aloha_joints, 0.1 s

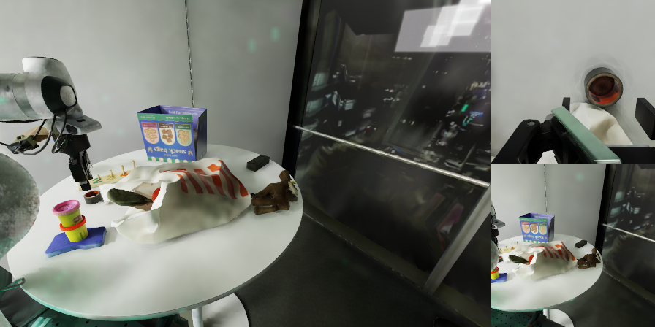R joints 62 7 -18 -138 2 144 79, 355 342 73, 1 0 -100, 59 80 0, 66. Camera 33 -321 426, 84 33 -43, 39 -92 4
[1.084, 0.124, -0.311, -2.407, 0.031, 2.516, 1.385, 0.76]

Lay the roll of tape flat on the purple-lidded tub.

[1.083, 0.157, -0.307, -2.386, 0.063, 2.526, 1.362, 0.75]
